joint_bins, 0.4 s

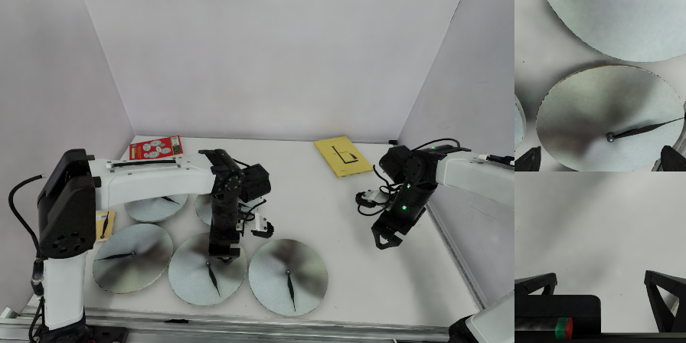R joints 18 90 67 -66 0 -28, 258 -316 108, -1 0 -100, -73 69 0, 96. L joints -55 114 94 -73 0 30, 212 99 102, -2 4 -100, -100 -8 2, 95. Camera -148 9 691, 73 3 -69, 5 -100 1

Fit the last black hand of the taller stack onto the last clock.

128 128 128 128 128 128 255 129 127 128 128 130 129 254
